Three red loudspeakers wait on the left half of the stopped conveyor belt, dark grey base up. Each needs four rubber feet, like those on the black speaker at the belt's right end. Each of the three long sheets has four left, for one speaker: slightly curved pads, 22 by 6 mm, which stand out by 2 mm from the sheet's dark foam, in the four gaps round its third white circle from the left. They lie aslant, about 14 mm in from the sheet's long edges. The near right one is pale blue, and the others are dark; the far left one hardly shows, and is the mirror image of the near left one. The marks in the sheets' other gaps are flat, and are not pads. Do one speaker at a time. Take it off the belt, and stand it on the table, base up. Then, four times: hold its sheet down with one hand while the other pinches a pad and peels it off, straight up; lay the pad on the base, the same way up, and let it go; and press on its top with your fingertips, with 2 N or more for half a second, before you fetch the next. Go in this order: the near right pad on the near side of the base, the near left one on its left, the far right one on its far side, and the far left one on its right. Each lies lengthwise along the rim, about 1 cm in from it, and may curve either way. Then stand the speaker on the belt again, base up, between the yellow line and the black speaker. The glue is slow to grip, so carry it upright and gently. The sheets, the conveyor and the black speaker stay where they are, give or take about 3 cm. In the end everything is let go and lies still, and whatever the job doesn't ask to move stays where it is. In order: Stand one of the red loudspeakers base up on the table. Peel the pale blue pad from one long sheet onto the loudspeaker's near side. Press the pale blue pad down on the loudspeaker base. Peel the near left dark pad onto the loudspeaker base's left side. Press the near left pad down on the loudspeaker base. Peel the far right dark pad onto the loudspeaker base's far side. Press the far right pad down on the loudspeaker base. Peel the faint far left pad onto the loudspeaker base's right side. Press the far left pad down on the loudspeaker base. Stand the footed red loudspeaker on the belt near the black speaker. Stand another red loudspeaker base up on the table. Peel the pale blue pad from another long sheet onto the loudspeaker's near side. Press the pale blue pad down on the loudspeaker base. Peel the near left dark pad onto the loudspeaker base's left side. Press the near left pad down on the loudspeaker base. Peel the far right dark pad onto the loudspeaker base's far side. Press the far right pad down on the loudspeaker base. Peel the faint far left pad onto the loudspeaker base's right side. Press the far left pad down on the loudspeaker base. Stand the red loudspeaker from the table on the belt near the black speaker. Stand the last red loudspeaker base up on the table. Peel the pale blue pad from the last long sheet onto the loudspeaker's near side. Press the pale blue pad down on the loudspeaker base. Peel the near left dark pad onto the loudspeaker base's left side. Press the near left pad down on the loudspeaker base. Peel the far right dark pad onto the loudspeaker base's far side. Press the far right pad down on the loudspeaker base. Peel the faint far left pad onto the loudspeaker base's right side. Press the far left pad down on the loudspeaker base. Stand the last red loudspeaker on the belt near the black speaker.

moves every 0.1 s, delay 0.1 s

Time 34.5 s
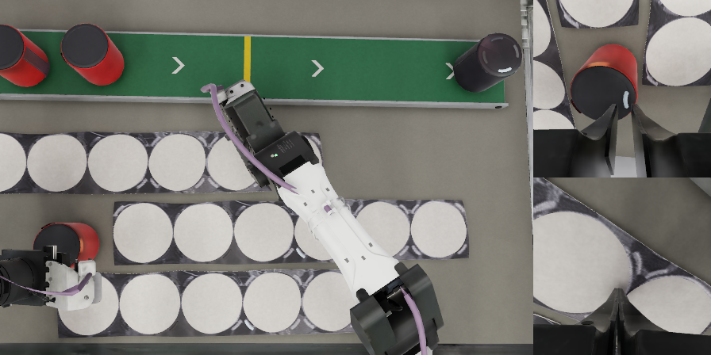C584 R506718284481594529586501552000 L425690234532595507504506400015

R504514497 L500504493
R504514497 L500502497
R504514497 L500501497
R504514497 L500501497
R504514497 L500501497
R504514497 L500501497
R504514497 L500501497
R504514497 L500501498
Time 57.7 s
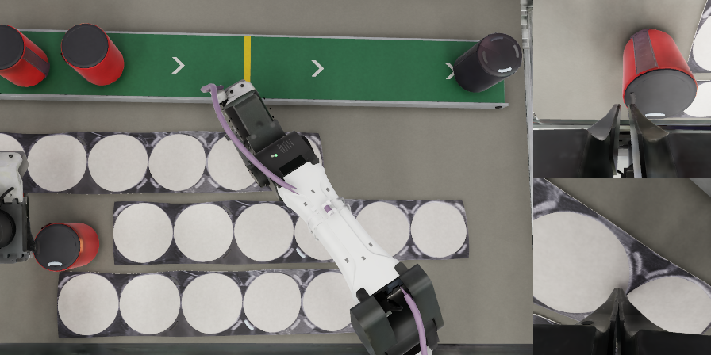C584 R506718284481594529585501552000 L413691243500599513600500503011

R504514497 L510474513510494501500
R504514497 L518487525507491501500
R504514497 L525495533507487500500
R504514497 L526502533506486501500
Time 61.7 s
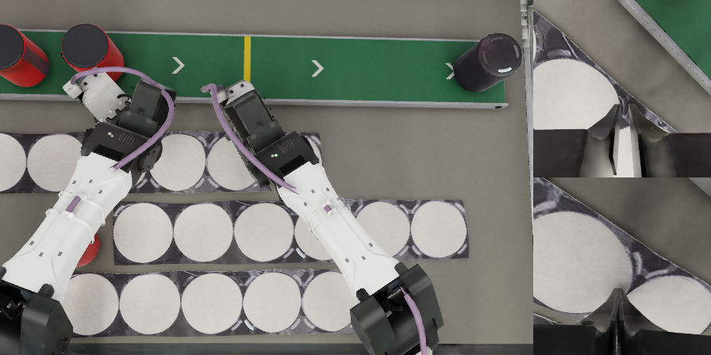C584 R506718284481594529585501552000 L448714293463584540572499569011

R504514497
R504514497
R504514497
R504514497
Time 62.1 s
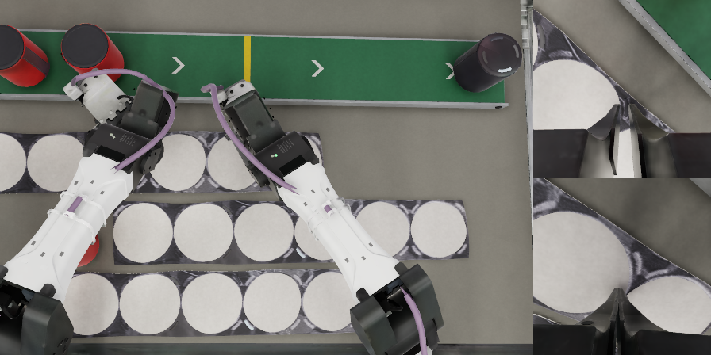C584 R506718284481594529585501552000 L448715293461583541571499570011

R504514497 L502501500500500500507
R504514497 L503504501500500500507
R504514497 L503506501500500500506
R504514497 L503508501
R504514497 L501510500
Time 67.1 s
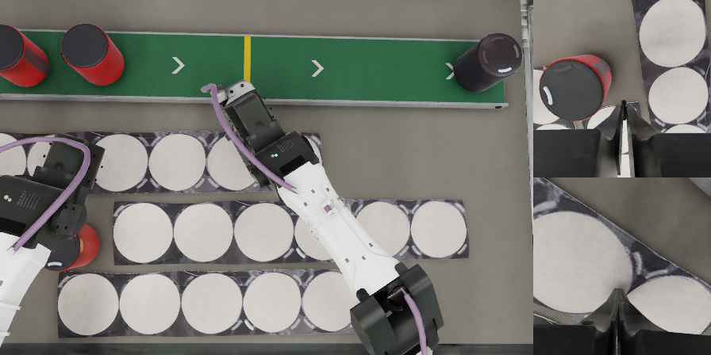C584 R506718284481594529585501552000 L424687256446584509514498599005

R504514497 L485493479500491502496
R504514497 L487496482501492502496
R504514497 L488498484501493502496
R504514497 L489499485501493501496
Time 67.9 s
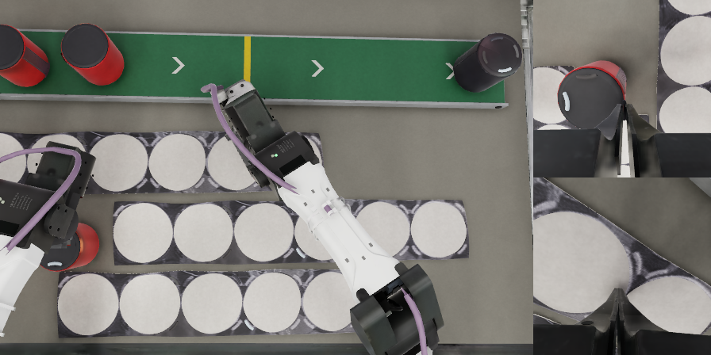C584 R506718284481594529585501552000 L420690251444583501501500600005

R504514497 L494495491
R504514497 L494495491
R504514497 L494495491
R504514497 L494495491
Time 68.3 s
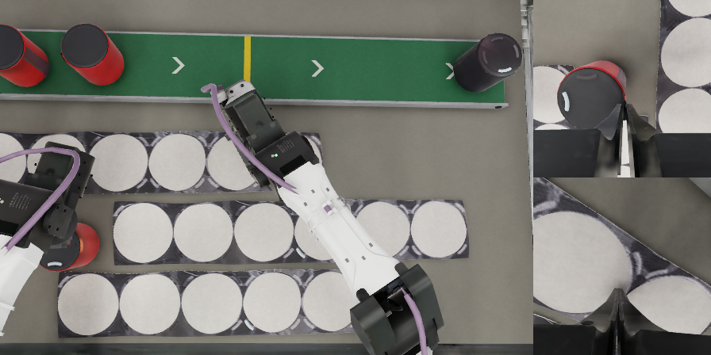C584 R506718284481594529585501552000 L420690251444583500499499600005

R504514497498499498500 L495494492
R504514497 L497494494
R504514497 L499496496
R504514497 L499499497
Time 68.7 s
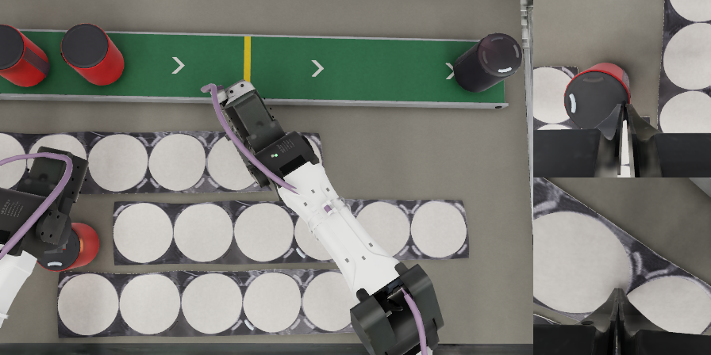C584 R506718284481594529585501552000 L418689249444583501498498600005

R504514497
R504514497
R504514497
R504514497
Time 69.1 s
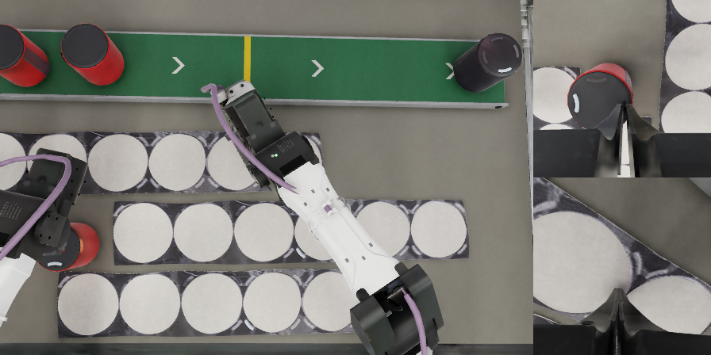C584 R506718284481594529585501552000 L418689248444583500498499600005

R504514497 L501504501501500501496
R504514497 L501507501
R504514497 L501507501
R504514497 L502506504
R504514497 L502506507504501500496
R504514497498499499500 L502506507504501500496
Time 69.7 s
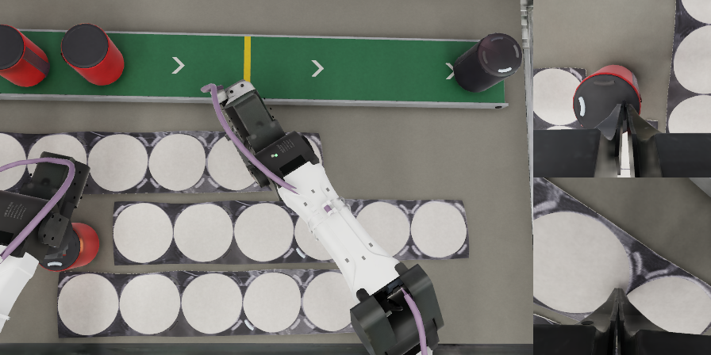C584 R506718284481594529585501552000 L418691246444583497497501600005

R504514497 L502506508504501500496
R504514497 L502503508504501500496
R504514497 L502502508504501500496
R504514497 L502501507503501500496
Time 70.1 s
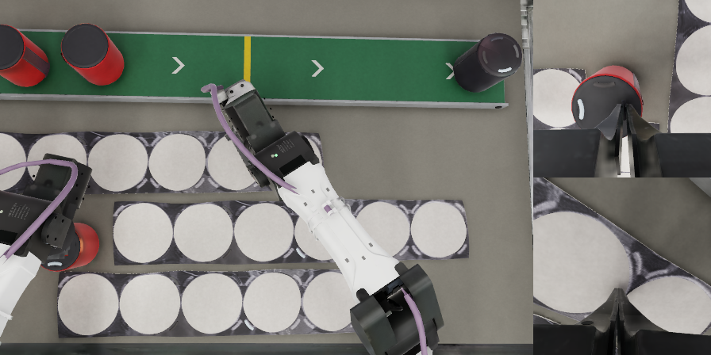C584 R506718284481594529585501552000 L418692246444583497497501600005

R504514497498499498500 L502501507503501500496
R504514497 L502500507503501500496
R504514497 L502500507503501500496
R504514497 L502500507503501500496
R504514497 L502500507503501500496
R504514497 L502500505
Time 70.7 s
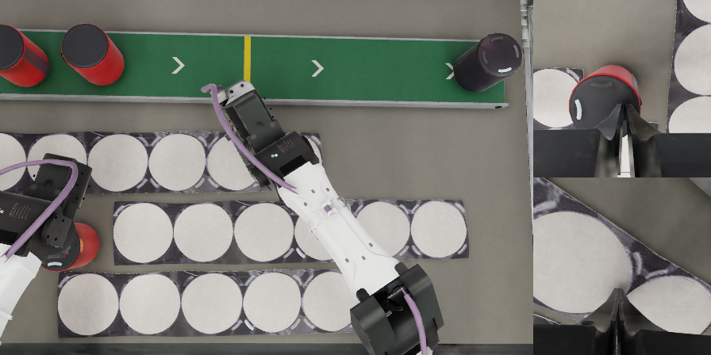C584 R506718284481594529585501552000 L418693247444583498497500600005

R504514497498499499500 L501500503
R504514497
R504514497498499498500
R504514497498499498500
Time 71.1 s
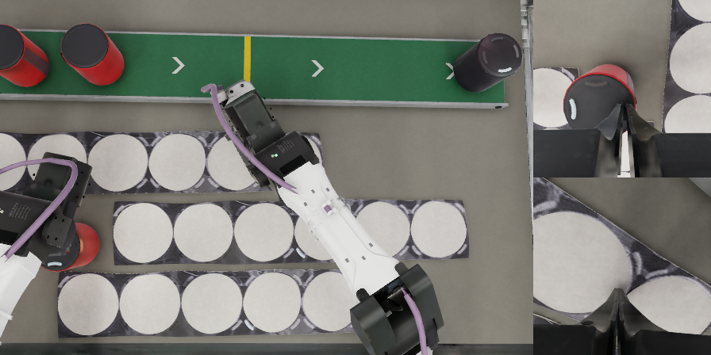C584 R506718284481594529585501552000 L418693248444583500497498600005

R504514497
R504514497 L499500500500501501514
R504514497498499499500 L499499500500501501511
R504514497498499499500 L499499500500501501509
R504514497498499498500
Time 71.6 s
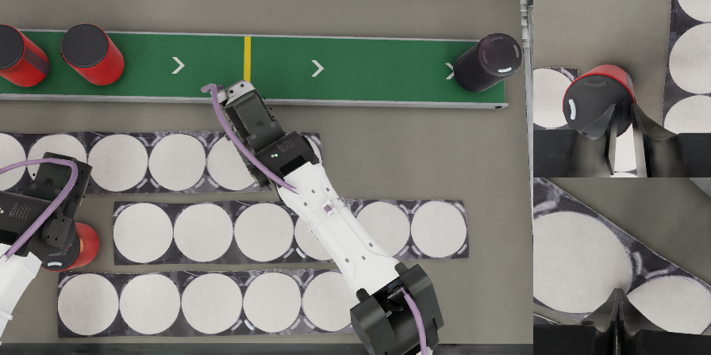C584 R506718284481594529585501552000 L418693248444583500497498600016

R504514497498499498500
R504514497
R504514497 L500494499502500499500
R504514497 L500488500505500498500
R504514497 L500487501505500498500
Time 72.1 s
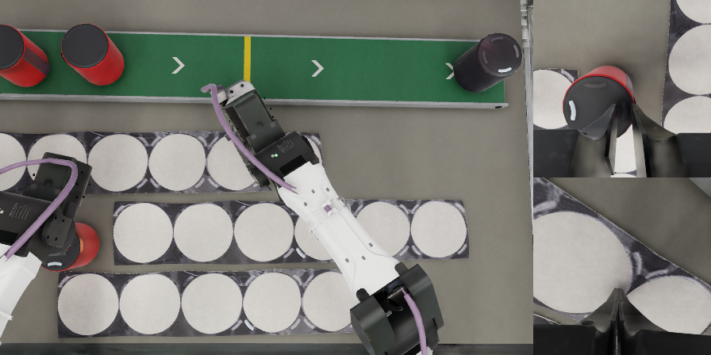C584 R506718284481594529585501552000 L418692248444583501497497600015

R504514497498499499500 L500489502504500499500
R504514497 L501497504
R504514497498499499500 L501501507
R504514497498499498500 L501501507
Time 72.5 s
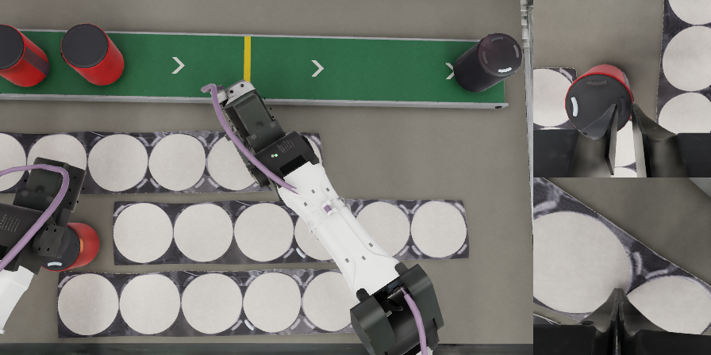C584 R506718284481594529585501552000 L418690248444583504497493600015

R504514497498499498500 L501501507
R504514497 L501501507
R504514497 L500501507
R504514497 L500501506
R504514497498499499500 L500499504
R504514497498499499500 L501499502
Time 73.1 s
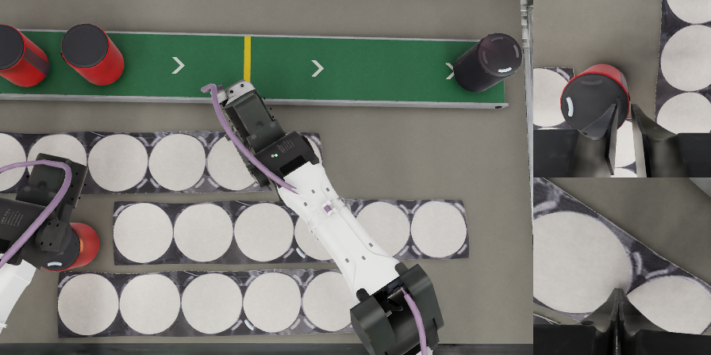C584 R506718284481594529585501552000 L418690249444583504497493600015

R504514497498499498500
R504514497
R504514497
R504514497
R504514497 L500504500497500500494
R504514497 L500507500496500500494
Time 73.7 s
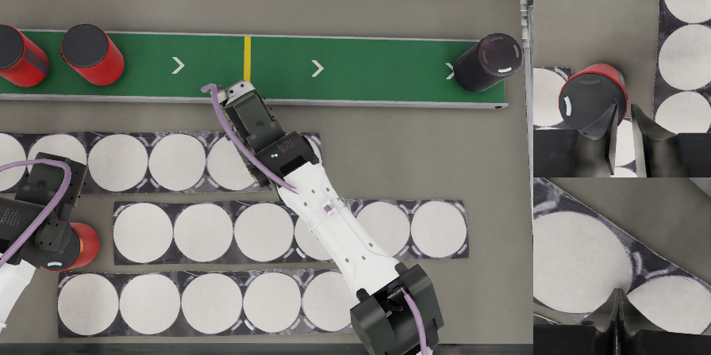C584 R506718284481594529585501552000 L418690250445583504498493600014

R504514496498499499500 L500509500495500501500
R503514496498499499500 L500507498496500500500
R504514496498499499500 L500506497497500500500
R504514497498499498500 L500506497497500500500
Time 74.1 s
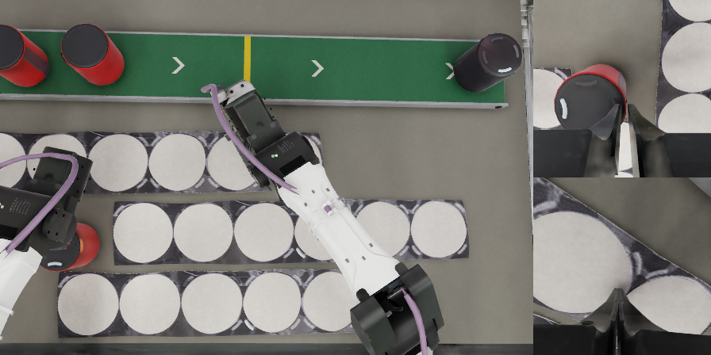C584 R506718284481594529585501552000 L418692250444583501498497600009

R504514497498499498500 L500507497496500501500
R504514497498499498500 L500507497496500500500
R504514497498499498500 L500506497497500500500
R504514497498499498500 L500506496497499500500
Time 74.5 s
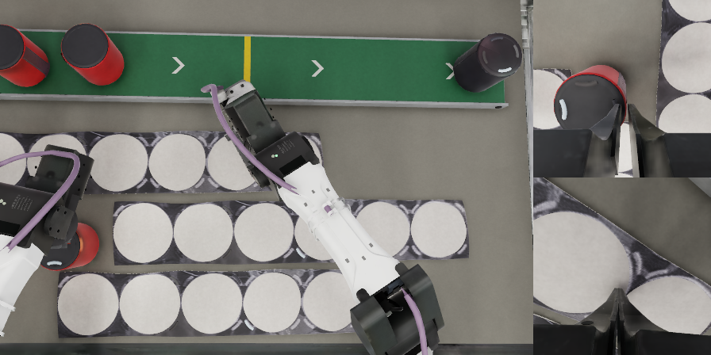C584 R506718284481594529585501552000 L418693251443582501498498600009

R504514497497499498500 L500506496
R504514497497499499500 L500506496
R504514497497499499500 L500506496
R504514497498499498500 L500506496
R504514497498499498500 L500506496
R504514497498499498500 L500506496
R504514497498499498500 L500506496
R504514497498499498500 L500506496
R504514497498499498500 L500506496
R504514497497499499500 L500506496
R504514497497499499500 L500506496
R504514497498499498500 L500493496503499499500
R504514497498499498500 L500480496508499498500
R504514497498499498500 L500472496512499497500
R504514497498499498500 L500465495515499496500
R504514497498499498500 L500471504511503496500
